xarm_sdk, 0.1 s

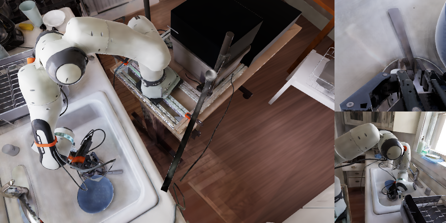R 482 101 -174, -29 63 -72, 84 53 12, 20. Camera 358 475 918, -30 -31 -90, -72 70 0
arm.set_servo_cartesian([482.0, 101.5, -173.9, 170.5, -42.9, 128.9])
arm.set_gripper_position(198)

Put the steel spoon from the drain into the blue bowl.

arm.set_servo_cartesian([488.1, 103.4, -180.6, 170.3, -42.9, 129.3])
